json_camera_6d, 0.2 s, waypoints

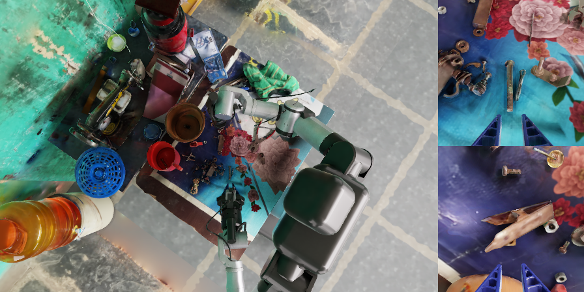R -29 -111 1472, -13 17 98, 39 91 -11, 20. L 53 181 1441, 0 -74 67, 100 0 0, 20. Camera 1501, 0 -12 -99
{"right": {"position": [-0.029, -0.111, 1.472], "rotation": [0.910, -0.370, 0.190, 0.394, 0.913, -0.109], "gripper": 0.020}, "left": {"position": [0.053, 0.181, 1.441], "rotation": [-0.001, -0.669, -0.743, 1.000, 0.000, -0.002], "gripper": 0.020}}

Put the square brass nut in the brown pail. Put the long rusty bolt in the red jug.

{"right": {"position": [-0.030, -0.110, 1.486], "rotation": [0.913, -0.364, 0.183, 0.386, 0.916, -0.105], "gripper": 0.019}, "left": {"position": [0.051, 0.174, 1.456], "rotation": [-0.002, -0.667, -0.745, 1.000, 0.000, -0.002], "gripper": 0.020}}
